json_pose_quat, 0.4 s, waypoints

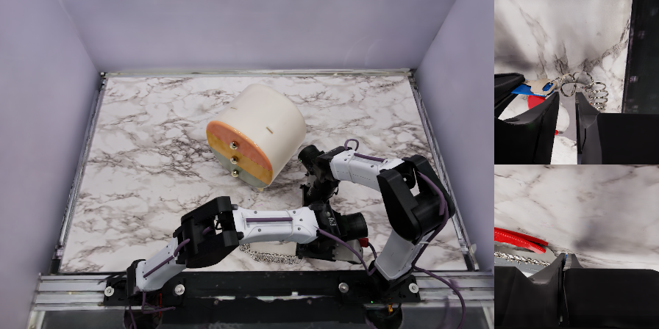R 166 -127 20, -25 25 -94, -16 -96 -21, 3. L 105 -112 31, 8 -11 -99, -98 16 -10, 19. Camera -164 38 965, 49 0 -87, -1 -100 0
{"right": {"position": [0.166, -0.127, 0.020], "rotation": [0.117, -0.982, 0.068, 0.133], "gripper": 0.003}, "left": {"position": [0.105, -0.112, 0.031], "rotation": [0.005, 0.644, -0.762, 0.070], "gripper": 0.019}}

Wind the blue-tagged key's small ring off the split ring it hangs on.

{"right": {"position": [0.162, -0.131, 0.020], "rotation": [0.115, -0.982, 0.067, 0.136], "gripper": 0.000}, "left": {"position": [0.104, -0.116, 0.029], "rotation": [0.002, 0.647, -0.759, 0.074], "gripper": 0.020}}
